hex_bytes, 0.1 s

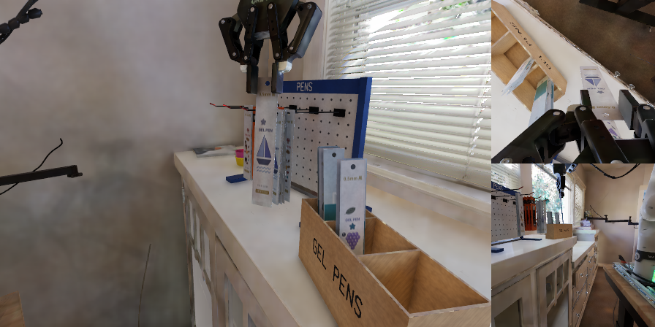R 25 -5 373, -3 99 -11, -86 3 50, 33. Camera 272, 0 27 96, 100 0 0

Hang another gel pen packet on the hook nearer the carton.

7CC89E83F7E87E58D9C80
